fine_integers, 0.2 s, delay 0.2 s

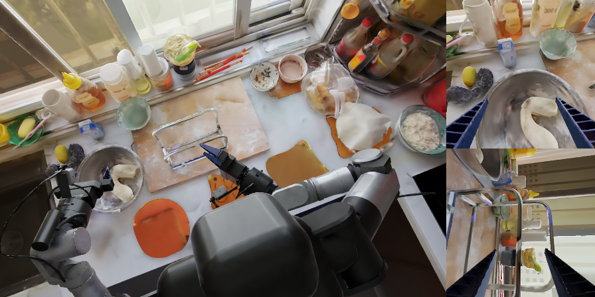R 350 -37 191, 80 58 -12, 14 2 99, 74. L 435 323 164, 77 -22 -60, -25 -97 2, 103. Camera 132 -9 1065, 22 -10 -97, -39 -92 0
35020,-3671,19102,9739,17547,16063,7423,43488,32326,16383,26759,-3281,13306,10340

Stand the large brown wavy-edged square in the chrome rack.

33892,-5437,19542,11750,17382,17121,7493,43488,32325,16383,26759,-3281,13307,10340
